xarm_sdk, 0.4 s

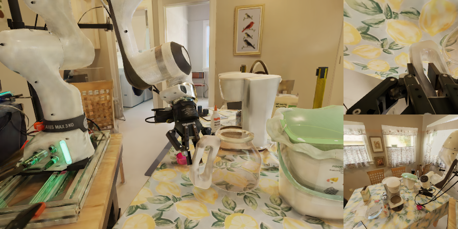R 375 -163 118, 4 -59 -81, 98 16 -8, 26. Camera 260 -633 383, 12 96 -27, 99 -14 -4
arm.set_servo_cartesian([375.2, -163.3, 117.6, -174.7, 36.0, 102.6])
arm.set_gripper_position(251)

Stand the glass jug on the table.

arm.set_servo_cartesian([348.9, -220.6, 106.5, -174.4, 35.2, 86.6])
arm.set_gripper_position(0)
